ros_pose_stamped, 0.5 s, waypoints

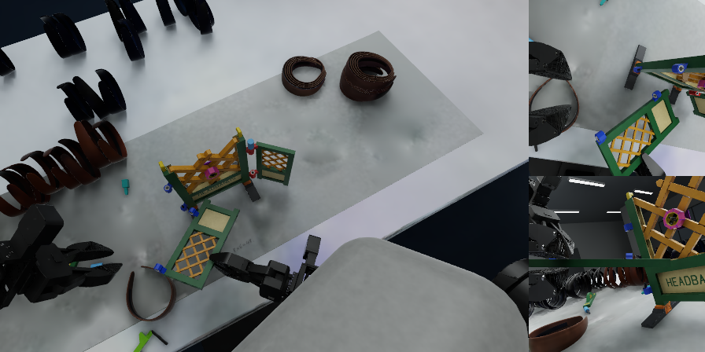R 297 77 159, 72 69 -5, -23 17 -96, 10. L 381 262 202, 4 -48 -88, -94 -30 12, 32. Camera 165 21 872, 34 -17 -93, -44 -90 0
right_pose: {position: {x: 0.2966, y: 0.0769, z: 0.1594}, orientation: {x: -0.619, y: 0.377, z: -0.174, w: 0.667}}
right_gripper: {position: 0.0100}
left_pose: {position: {x: 0.3814, y: 0.2619, z: 0.2019}, orientation: {x: 0.792, y: -0.558, z: 0.159, w: 0.190}}
left_gripper: {position: 0.0319}

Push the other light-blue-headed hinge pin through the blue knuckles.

right_pose: {position: {x: 0.2985, y: 0.0740, z: 0.1613}, orientation: {x: -0.572, y: 0.429, z: -0.136, w: 0.686}}
right_gripper: {position: 0.0000}
left_pose: {position: {x: 0.3926, y: 0.2880, z: 0.1853}, orientation: {x: 0.768, y: -0.595, z: 0.151, w: 0.186}}
left_gripper: {position: 0.0324}
